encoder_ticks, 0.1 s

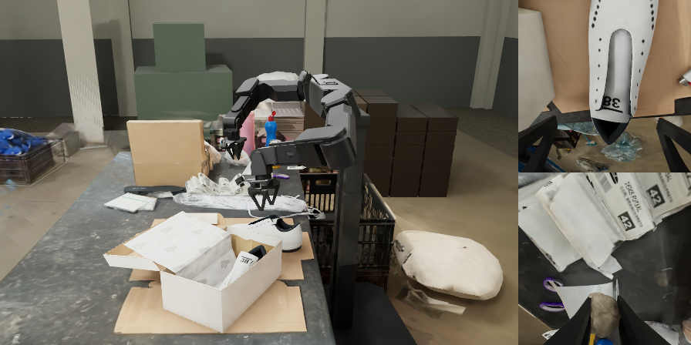R joints -79 44 101 -107 -81 -6 81, 370 -185 146, -10 -7 -99, 86 -51 -5, 23. L joints 65 -73 -89 119 66 23 -89, 299 376 152, -8 26 -96, -47 -86 -19, 99. Camera 484 1844 811, -10 -93 -34, -99 11 0
1145,2544,3194,827,1123,1982,2970,23,2787,1220,1040,3405,2804,2308,1039,99

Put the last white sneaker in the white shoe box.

1079,2592,3263,812,1096,2000,2946,18,2782,1224,1038,3419,2806,2313,1038,100
